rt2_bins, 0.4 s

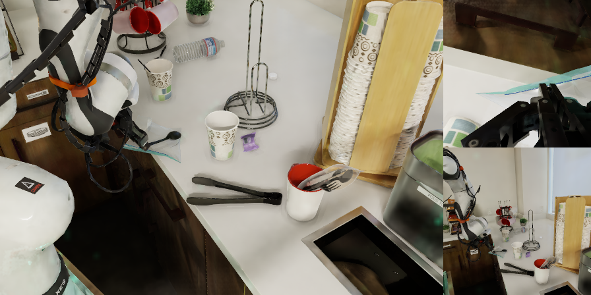R 424 220 34, 39 -15 -91, 8 99 -12, 7. Camera -74 -494 768, 56 50 -66, 66 -75 0

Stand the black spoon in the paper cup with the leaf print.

0 126 128 136 128 129 128 255
